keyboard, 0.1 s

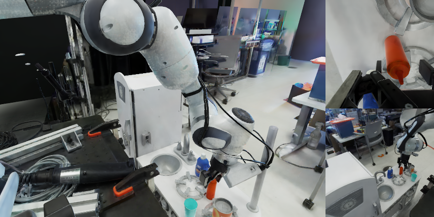R 193 566 547, -12 97 21, -88 -1 -47, 61. Camera 647, 0 41 91, 100 0 0

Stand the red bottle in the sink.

-
